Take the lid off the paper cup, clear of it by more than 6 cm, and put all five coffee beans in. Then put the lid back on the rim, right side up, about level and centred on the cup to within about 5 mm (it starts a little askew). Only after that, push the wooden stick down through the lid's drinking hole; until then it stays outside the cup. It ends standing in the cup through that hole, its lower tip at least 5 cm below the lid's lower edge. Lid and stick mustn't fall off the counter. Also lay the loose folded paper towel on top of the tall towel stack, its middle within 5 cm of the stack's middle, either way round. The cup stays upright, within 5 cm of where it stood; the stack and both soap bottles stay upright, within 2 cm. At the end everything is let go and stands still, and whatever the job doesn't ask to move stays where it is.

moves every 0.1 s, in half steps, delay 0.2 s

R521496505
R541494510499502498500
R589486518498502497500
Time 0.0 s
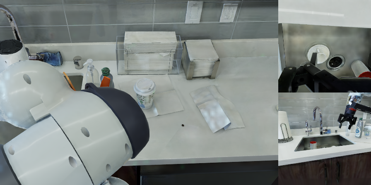C546 R402683396480597511403482486088e478576298

R629478524495502493500
R662470526494502492500
R679462526496504491500
R684462522496502491500
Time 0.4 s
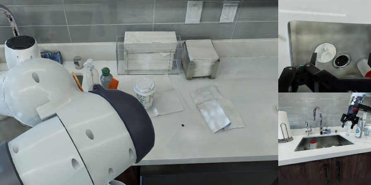C546 R415681401481598510402482489088e480576297

R682462519496502491500
R679464519495502489500
R677466520495502489500
R674466522495502489500
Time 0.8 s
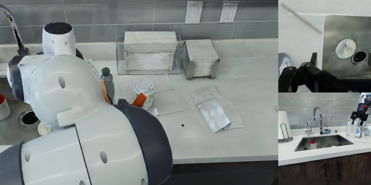C546 R442677407485599508401486493088e484576293

R675462527493502490500
R673460530493502490500
R675460534493502490500
R671466546492502489500
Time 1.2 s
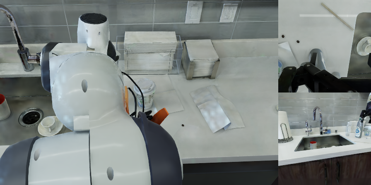C546 R468673411489599507401489496088e486576291

R669472557491502487500
R653486583489502488500
R638496603489502488500
R604510617488502489500
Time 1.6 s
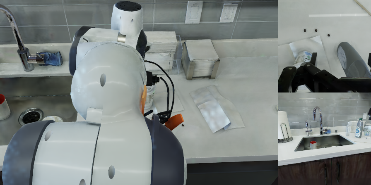C546 R492668417493600506400493499088e487576297

R577520624488500489500
R552522613489500491500
R538520600490500492500
R528512575492500496500
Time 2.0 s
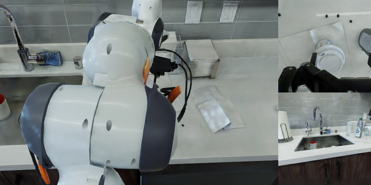C546 R505670432498600504400498502088e486577313

R523504557493500497500
R515496536
R509492520
R507490510
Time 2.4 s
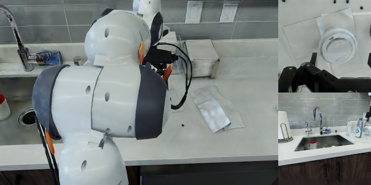C546 R508674442502600501400502502088e485580325

R505490504
R505492504
R502496503
hold
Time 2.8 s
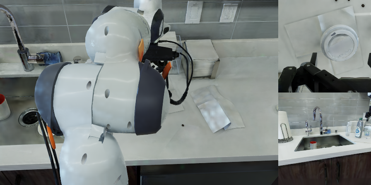C546 R509672443501600500400501502088e485580327

hold
hold
hold
hold
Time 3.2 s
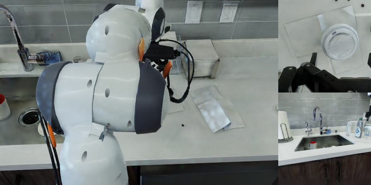C546 R509672443501600500400501502088e485581328

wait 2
R496512498
R494526499
R490544500
R487558499
R487564499
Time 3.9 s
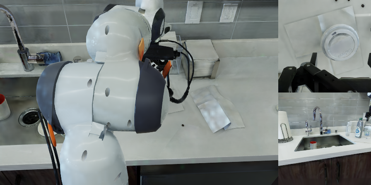C546 R509674443500600499400500502088e485581329

R487562499
R490556500
R492552499
R493542497
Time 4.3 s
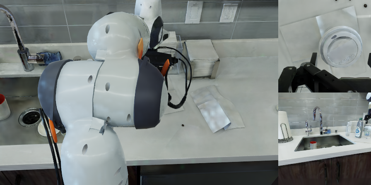C546 R508682443500600498400500502088e485582331

R493534497
R493524497
R493514497
R493510497
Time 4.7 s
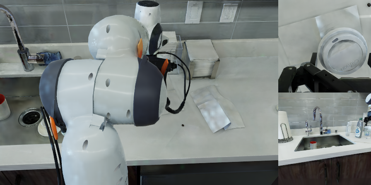C546 R508687443501600498400501502088e485583333

R493508497
R493508497
R493508497
R492506496
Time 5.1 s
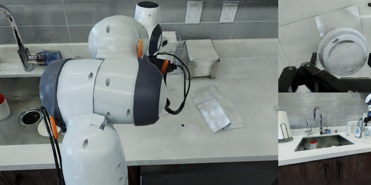C546 R508687443501600498400501502088e485583333

R494502495
R495498493
R497494495
R498492497
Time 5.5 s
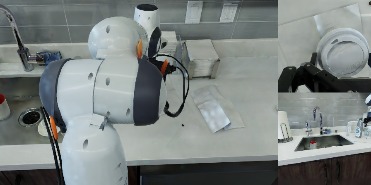C546 R508689443501600500400501502088e485583333

R499494498
hold
hold
hold
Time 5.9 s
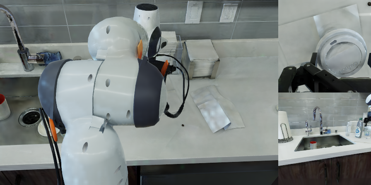C546 R507688443500600500400500502088e485582332

R500504500498500501472
R501504502498500501472
R501502502500500500474
R501502502500500500484
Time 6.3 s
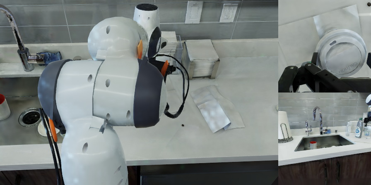C546 R507688443500600500400500502076e485582332

R503504500500500500486
R503504500500500500486
R501504502500500500486
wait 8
R501486502
R501468502
R501434502
R503400500
R504384492
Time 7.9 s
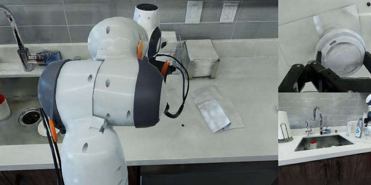C546 R507687443500600501400500502073e485582331

R507380483
R519418457
R530456435
R544506403
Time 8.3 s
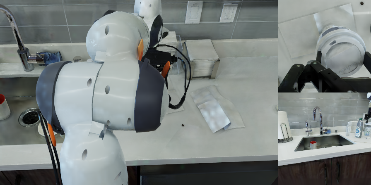C546 R507674443499600502400499502073e485580327

R555542373495498496490
R560560355
R560566348
R555564352504498495490
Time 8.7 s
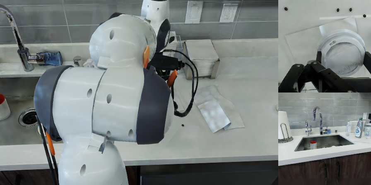C546 R514680430498600499400498502073e487578320

R549560358504498495490
R540558379504498495490
R532558399504496495490
R522562431504496495490
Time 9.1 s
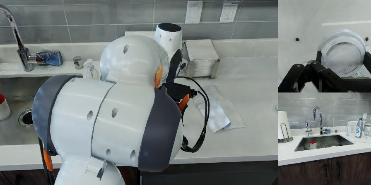C546 R522693411498600498400498503073e489577311

R517568451504496495490
R512568472504496495490
R511566485501498494490
R509554496
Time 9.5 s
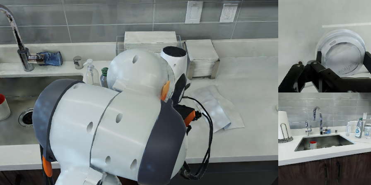C546 R524705402498600499400498503073e490576309

R508540501
R506524505
R505514507
R503506508
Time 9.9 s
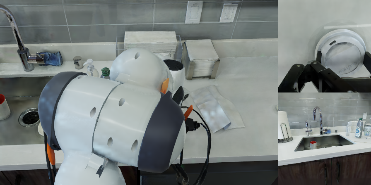C546 R525714401500600498400500502073e490577314

R502502506
R501502504
R501502504
R502504503502498499515
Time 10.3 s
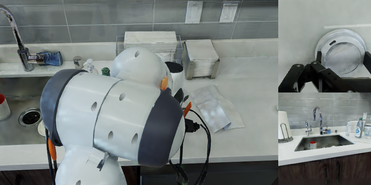C546 R525714401500600499400500502073e490577315

R501504502502498499515
R501504502502498499515
R500500503502500499507
R501494504
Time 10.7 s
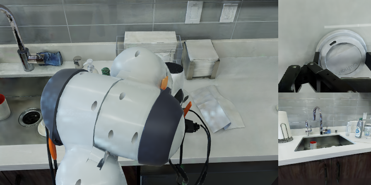C546 R525716401500600499400500502088e490578316

R501492504
R500492503
R500492503
R498492501
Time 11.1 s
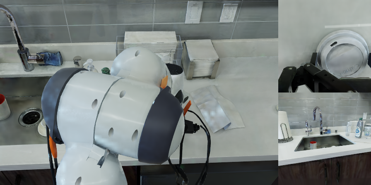C546 R526716401500600500400501502088e490578316

R498492501
R498494501
R497496500
hold
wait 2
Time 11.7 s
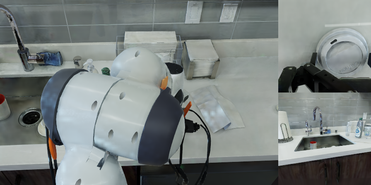C546 R526715402501600501400500502088e490577316

hold
hold
hold
hold
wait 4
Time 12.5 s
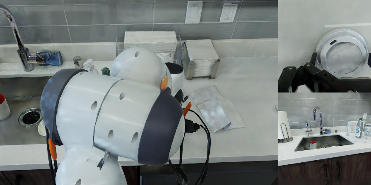C546 R525715402500600500400500502088e490577315

R500482500
R500464500
R509438506
R520420511500502500500
R549428532502512499478
R578446545500522497478
